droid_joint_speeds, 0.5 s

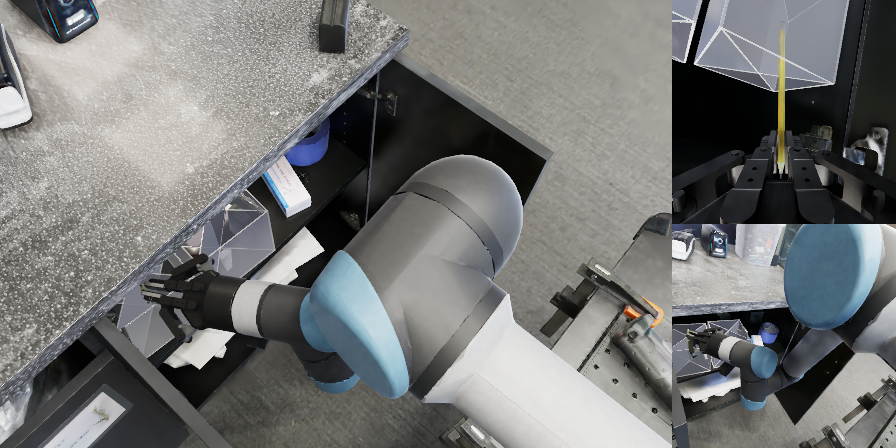R joints -178 -5 82 -237 -68 160, 751 249 242, 86 40 -33, -47 86 -20, 6. Camera 309 348 1154, 31 -35 -88, -74 -67 0

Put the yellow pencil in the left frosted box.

[-0.01, 0.08, -0.14, 0.22, 0.01, 0.02, 0.99]
